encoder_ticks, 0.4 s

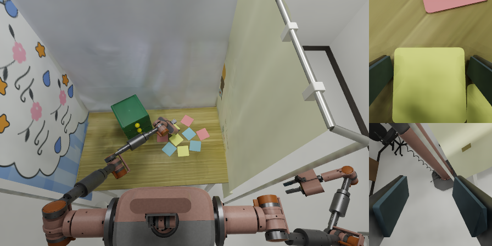R joints 80 -26 -64 -62 104 128 -83, 153 -638 229, -18 80 -58, 83 -20 -53, 44. L joints -129 -106 148 -41 -24 49 -4, 629 -14 16, 33 -34 -88, -73 -69 0, 78. Camera -8 -49 1373, 44 -3 -90, -2 -100 2
2963,1753,1314,1341,3228,3503,1104,44,577,846,3737,1579,1773,2600,1999,78

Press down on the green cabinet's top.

2965,1756,1318,1340,3230,3503,1104,43,577,845,3737,1580,1773,2601,1999,73
